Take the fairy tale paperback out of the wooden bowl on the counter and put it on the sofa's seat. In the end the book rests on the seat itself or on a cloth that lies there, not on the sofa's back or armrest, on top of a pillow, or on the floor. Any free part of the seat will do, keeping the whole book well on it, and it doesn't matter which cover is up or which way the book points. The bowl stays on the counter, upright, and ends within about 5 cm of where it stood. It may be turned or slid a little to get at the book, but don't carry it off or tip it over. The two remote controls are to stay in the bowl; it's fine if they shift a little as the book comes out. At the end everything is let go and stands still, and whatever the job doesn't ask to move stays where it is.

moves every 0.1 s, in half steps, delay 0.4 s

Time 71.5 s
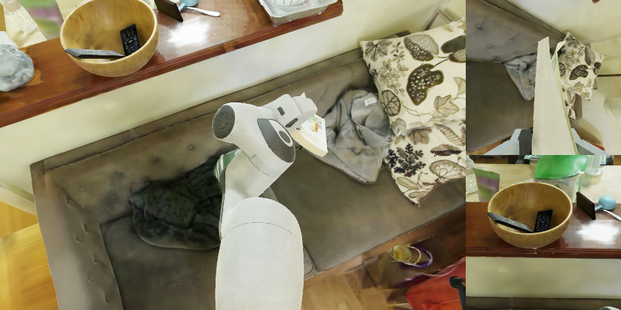C565 R541687352565569531565428525018e499608227

R559574485504510496490
R553580484504508496490
R551584486504508496490
R545584487502506496490
R539590489502506496490
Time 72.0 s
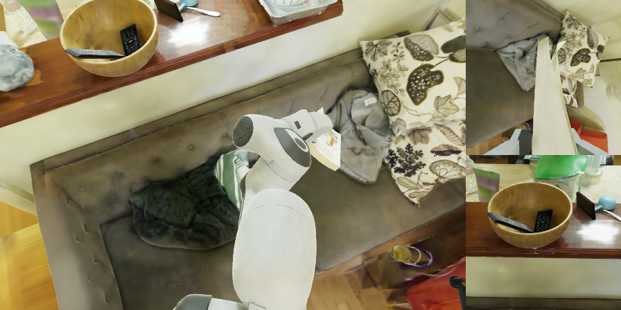C565 R554699348569568523565427520018e502609234

R533592493504504494490
R529592494504504494490
R524596498504502494490
R522598500504502494490
R520598502506500496490
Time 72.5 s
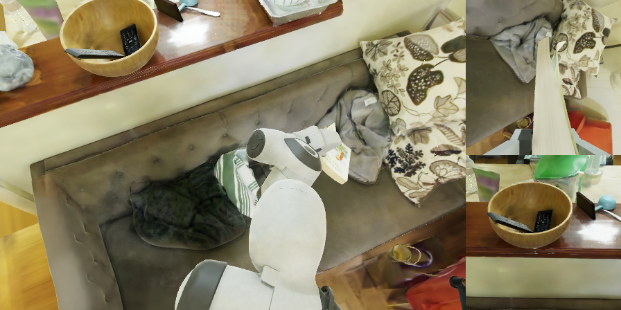C565 R563715344572567518565426516017e505612244

R520600502506500496490
R520600502506500496490
R520600502504500496490
R518602499504502496490
R518602499504502496490
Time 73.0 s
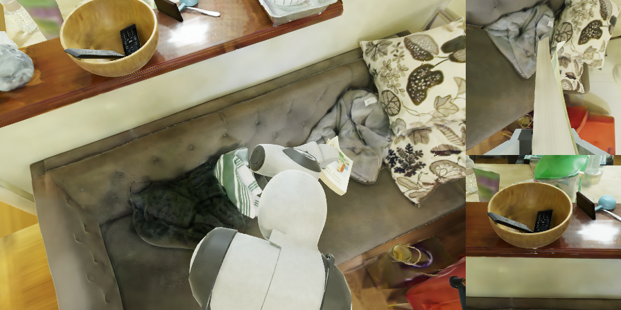C565 R567732342575564516563423513017e508617255

R520602500504502494490
R520602500504502494490
R522602498505502492490
R520602498505502492490
R520602498505502492490
